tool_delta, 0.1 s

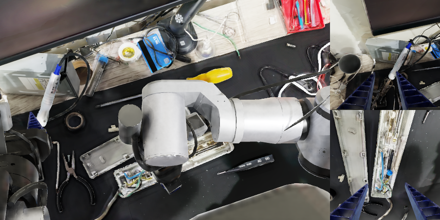R -24 1008 181, -3 100 -2, 56 0 -83, 77. L -264 861 243, -16 58 80, 99 5 16, 44. Camera 1077, 0 96 29, 100 0 0

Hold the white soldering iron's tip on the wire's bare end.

R538501485501487506513 L488512510510504511499
